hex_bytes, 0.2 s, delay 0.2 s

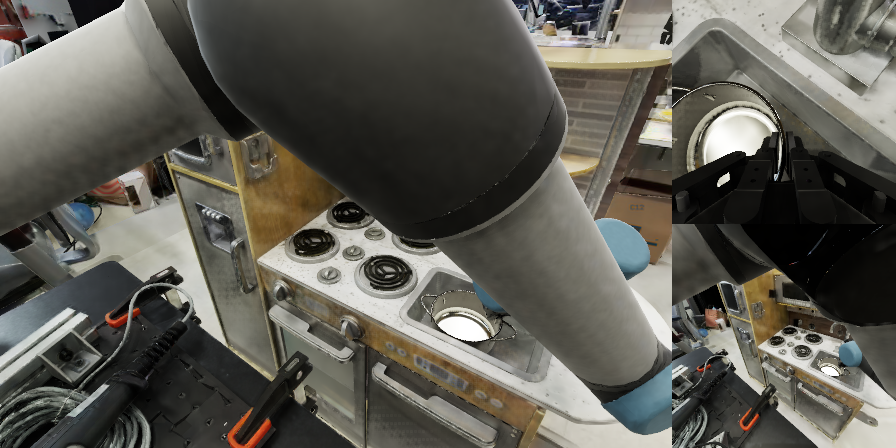R 283 523 476, -15 88 46, 99 12 9, 7. Camera 516, -2 54 84, 100 4 0

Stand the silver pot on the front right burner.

92A73A6B2800800800FF5
